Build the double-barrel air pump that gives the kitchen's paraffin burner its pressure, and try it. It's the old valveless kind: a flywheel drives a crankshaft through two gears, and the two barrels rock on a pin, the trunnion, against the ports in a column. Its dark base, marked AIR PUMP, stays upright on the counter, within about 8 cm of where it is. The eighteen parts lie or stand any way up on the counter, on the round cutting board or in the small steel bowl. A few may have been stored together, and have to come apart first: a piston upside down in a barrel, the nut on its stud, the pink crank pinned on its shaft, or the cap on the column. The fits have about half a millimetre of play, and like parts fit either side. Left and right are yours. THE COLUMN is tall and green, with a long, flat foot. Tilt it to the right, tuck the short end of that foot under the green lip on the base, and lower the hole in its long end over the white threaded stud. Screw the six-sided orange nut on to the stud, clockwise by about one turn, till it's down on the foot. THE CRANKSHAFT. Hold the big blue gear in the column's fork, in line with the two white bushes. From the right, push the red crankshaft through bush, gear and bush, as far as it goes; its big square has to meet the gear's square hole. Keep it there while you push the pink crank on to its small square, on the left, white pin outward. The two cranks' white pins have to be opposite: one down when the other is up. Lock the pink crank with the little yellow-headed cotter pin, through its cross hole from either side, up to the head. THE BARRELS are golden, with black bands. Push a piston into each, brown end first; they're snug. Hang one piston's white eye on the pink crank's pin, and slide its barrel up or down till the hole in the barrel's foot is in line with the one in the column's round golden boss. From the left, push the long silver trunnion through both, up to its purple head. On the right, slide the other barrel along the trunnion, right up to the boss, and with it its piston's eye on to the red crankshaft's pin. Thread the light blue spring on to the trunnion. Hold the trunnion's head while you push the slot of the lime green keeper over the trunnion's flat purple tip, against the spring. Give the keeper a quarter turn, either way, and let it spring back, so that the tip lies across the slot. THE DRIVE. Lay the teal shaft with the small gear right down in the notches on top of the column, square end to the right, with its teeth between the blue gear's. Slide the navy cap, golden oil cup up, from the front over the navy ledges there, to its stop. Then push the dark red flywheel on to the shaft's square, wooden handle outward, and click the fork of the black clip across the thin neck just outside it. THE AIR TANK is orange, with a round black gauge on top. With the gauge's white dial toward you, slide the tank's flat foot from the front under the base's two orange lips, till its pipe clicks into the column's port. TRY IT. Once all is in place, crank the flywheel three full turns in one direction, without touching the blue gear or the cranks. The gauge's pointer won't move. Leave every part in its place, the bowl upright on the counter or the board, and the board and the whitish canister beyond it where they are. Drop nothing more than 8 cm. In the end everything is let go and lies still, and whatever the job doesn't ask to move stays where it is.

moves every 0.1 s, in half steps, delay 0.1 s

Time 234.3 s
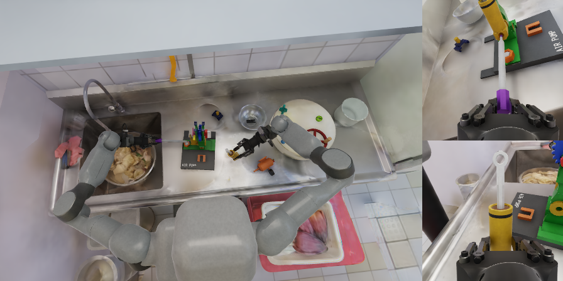C571 R531792327429559463460509591038e619695288 L427803355571565526498539408022e367726251

L514500500
L512498499
L510498497
L508500499
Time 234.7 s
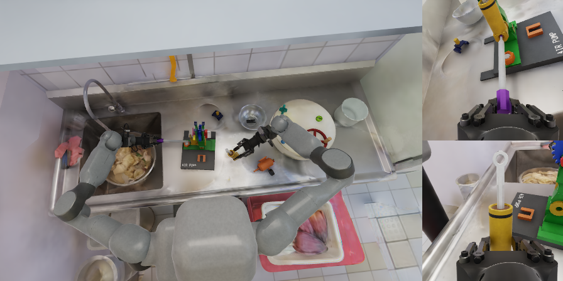C571 R531792327429559463460509591038e619695288 L430803355571565526498539408022e367726251

hold
hold
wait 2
L506498501
L512496499
